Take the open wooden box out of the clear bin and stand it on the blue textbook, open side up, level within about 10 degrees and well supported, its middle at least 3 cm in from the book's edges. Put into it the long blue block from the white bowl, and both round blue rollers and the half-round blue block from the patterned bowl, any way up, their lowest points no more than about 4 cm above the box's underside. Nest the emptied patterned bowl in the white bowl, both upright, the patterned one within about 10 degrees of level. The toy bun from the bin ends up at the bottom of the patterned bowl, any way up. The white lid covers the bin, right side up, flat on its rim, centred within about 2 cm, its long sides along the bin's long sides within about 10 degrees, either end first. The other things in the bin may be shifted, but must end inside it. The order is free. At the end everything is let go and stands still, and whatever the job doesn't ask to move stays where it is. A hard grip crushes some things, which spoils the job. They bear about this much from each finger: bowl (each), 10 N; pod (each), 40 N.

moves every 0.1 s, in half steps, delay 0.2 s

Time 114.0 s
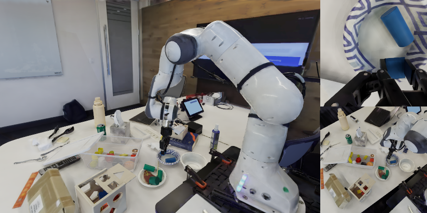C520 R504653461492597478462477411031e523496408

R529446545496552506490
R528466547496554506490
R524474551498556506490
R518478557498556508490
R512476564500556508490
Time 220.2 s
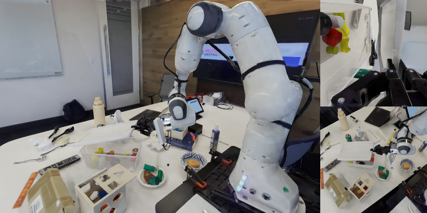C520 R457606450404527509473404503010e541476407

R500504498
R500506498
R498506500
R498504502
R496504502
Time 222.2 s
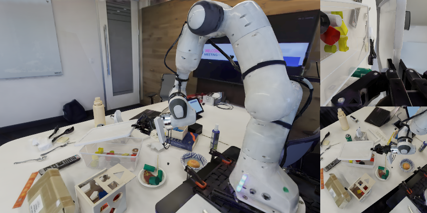C520 R457605450404527509473404503010e541476407

R506508498500498500490
R512514498
R516520499500496500490
R518520501
R520518505
R520516507502498502490
R518514507
R516512507
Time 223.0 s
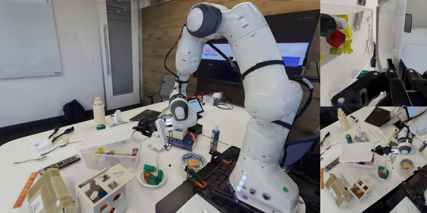C520 R459608449404528507472404504010e541477409

R512508508
R510504506
R508502506
R506500506
R506498506
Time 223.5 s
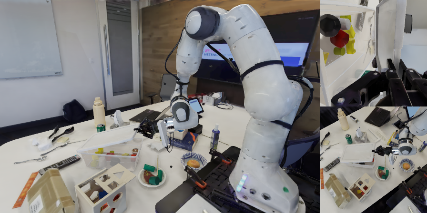C520 R461610449404528506472404504010e540479410

R506498506
R506500506
R506500504
R504500502
hold
hold
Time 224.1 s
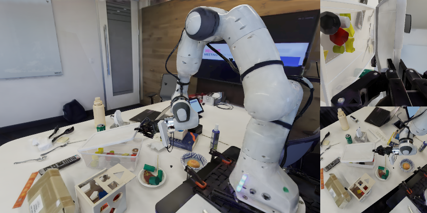C520 R462610450404527506473404503010e540479411

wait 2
R508520496500498498490
R516542495500498496490
R522562497498498494514
R524574499498500492506
R518564501500500492507
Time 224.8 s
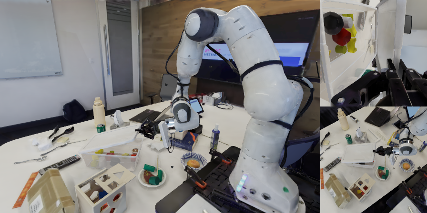C520 R463612450404528506472404502010e540481411

R512560504500500494500
R506552506
R506550506500500496500
R504538506
R504534506
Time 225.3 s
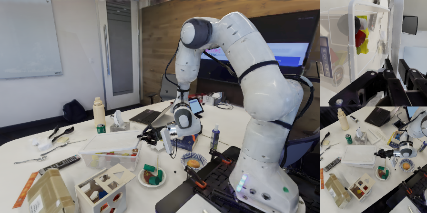C520 R466623449405531505469405502017e537486415

R504530506500502496500
R504528508
R504528508
R504528508
R504528508500502496500
